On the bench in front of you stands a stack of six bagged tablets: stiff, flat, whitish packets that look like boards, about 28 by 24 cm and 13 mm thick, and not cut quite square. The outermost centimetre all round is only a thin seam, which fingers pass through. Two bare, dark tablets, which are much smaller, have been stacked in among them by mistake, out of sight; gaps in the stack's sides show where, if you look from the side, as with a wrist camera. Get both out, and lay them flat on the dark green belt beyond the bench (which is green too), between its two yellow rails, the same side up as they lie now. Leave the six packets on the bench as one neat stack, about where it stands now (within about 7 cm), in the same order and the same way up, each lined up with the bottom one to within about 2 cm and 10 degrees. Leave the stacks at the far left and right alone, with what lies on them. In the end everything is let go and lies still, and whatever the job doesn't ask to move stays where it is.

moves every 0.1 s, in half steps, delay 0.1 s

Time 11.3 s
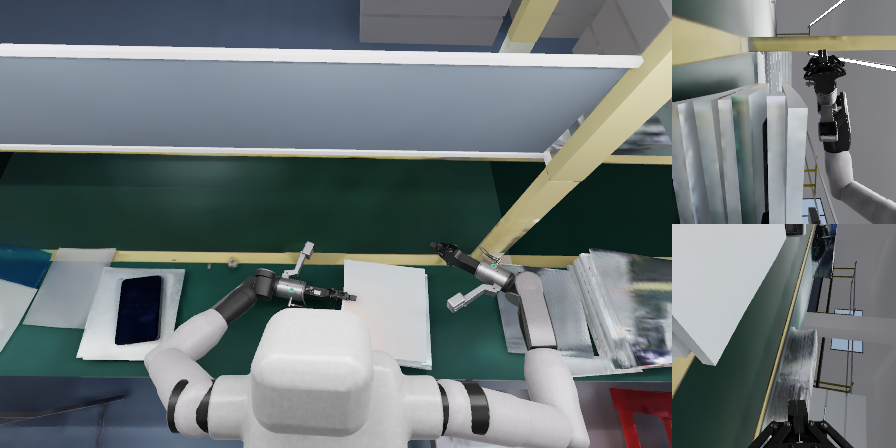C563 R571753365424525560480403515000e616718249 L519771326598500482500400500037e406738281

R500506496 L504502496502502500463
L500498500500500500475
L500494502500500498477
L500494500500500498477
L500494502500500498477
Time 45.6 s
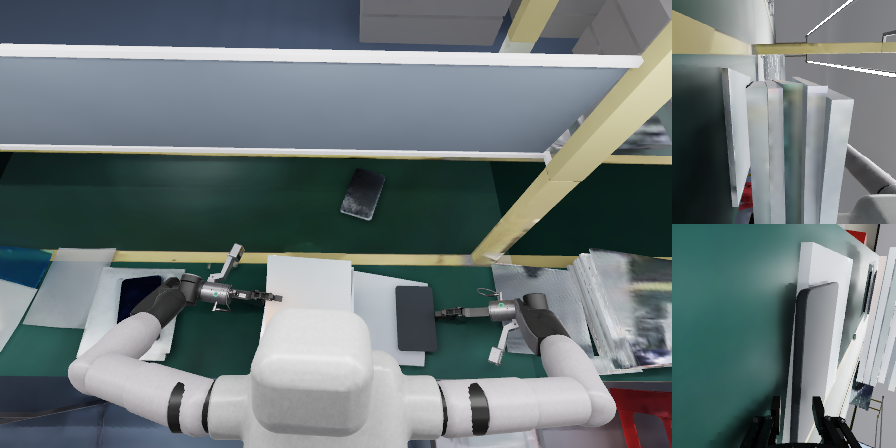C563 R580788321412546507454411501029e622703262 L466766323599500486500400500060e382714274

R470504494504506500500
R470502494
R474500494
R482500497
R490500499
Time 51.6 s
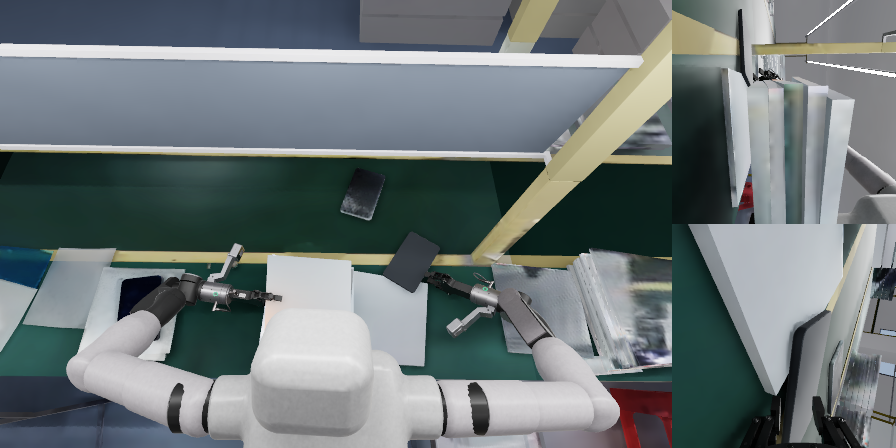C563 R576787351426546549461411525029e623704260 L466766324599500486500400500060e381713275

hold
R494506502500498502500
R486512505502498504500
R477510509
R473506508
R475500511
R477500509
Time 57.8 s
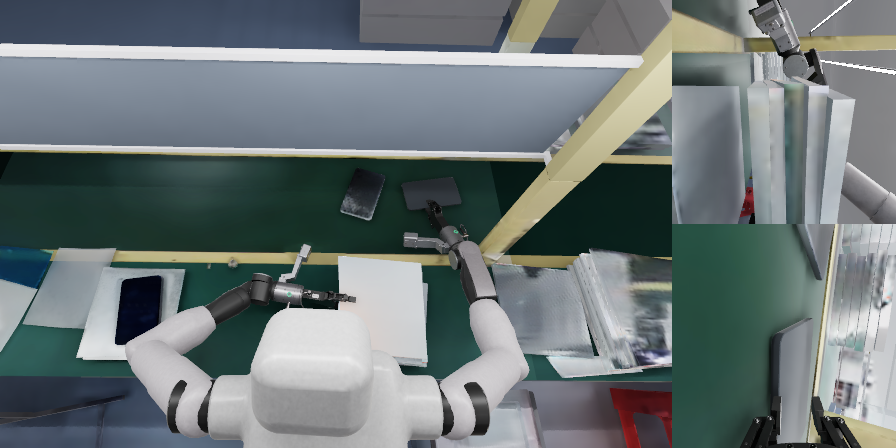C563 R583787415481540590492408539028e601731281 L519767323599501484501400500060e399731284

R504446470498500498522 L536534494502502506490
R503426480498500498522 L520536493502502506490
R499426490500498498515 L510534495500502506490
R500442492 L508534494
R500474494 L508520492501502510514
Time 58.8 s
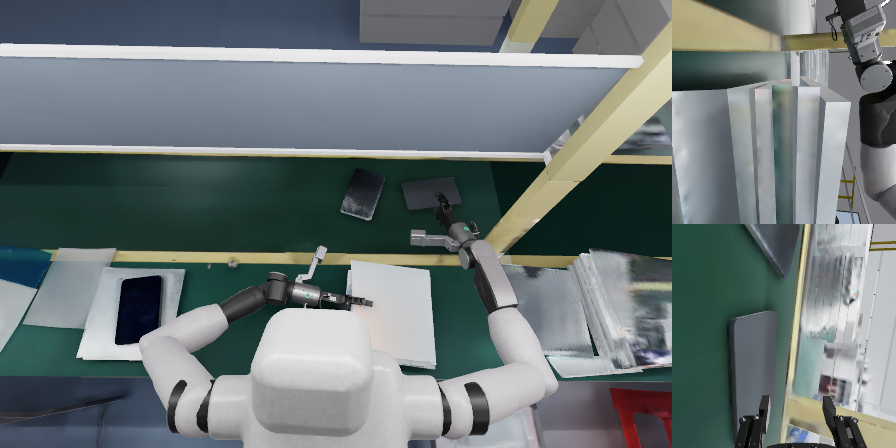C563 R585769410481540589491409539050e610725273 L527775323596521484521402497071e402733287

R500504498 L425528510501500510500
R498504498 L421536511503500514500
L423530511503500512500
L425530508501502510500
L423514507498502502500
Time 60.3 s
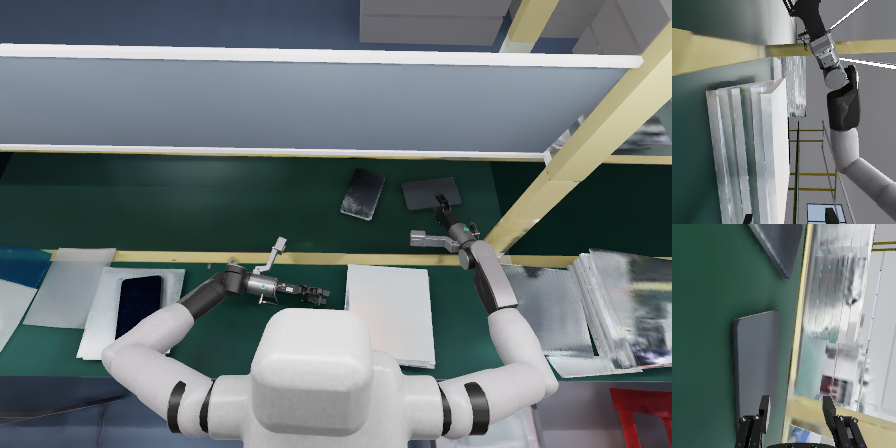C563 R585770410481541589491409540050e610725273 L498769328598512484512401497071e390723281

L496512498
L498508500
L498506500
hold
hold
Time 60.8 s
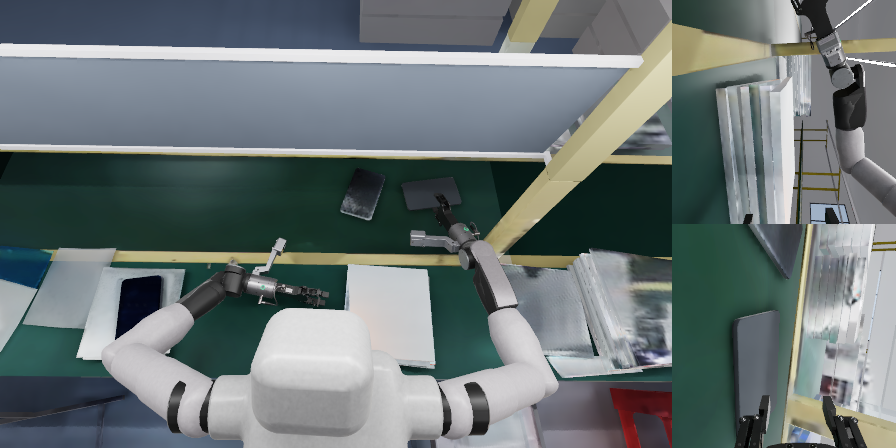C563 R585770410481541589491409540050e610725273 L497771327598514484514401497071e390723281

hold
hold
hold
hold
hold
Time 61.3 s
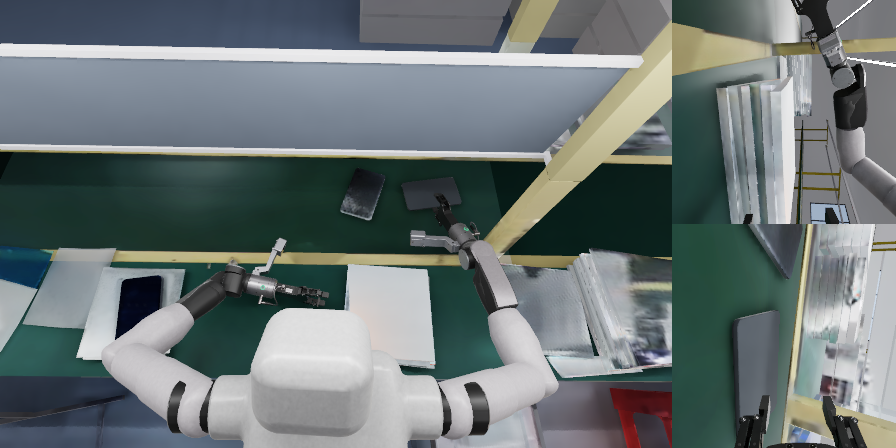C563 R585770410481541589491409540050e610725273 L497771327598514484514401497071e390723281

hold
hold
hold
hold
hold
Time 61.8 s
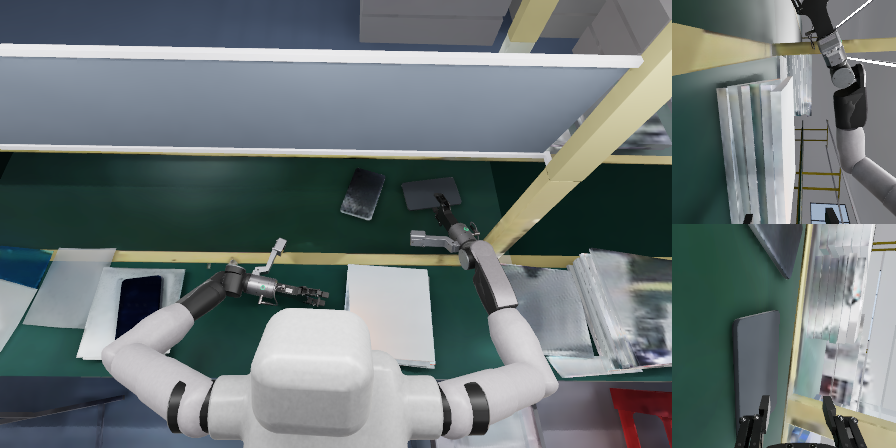C563 R585770410481541589491409540050e610725273 L497771327598514484514401497071e390723281

hold
hold
hold
hold
hold
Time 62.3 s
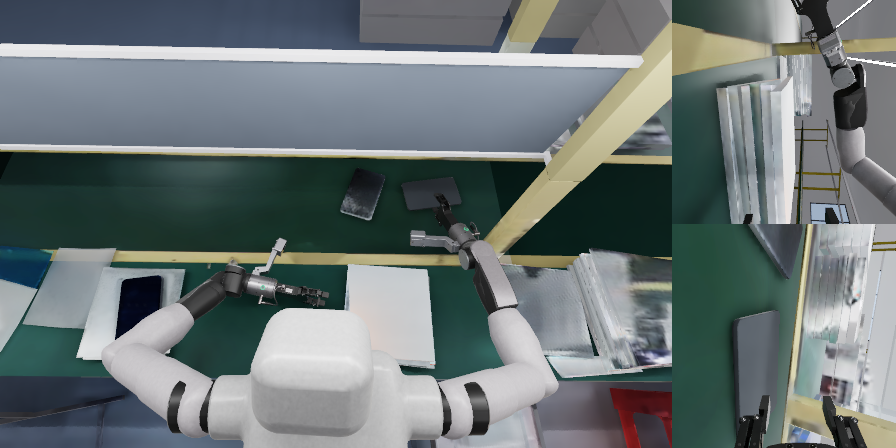C563 R585770410481541589491409540050e610725273 L497771327598514484514401497071e390723281

done
